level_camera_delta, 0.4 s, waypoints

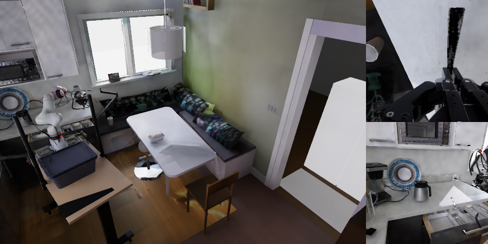R -1401 1516 2903, 0 97 23, -97 6 -24, 8. Camera 1583, 0 52 85, 100 0 0

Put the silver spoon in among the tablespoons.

R466483327489487498492
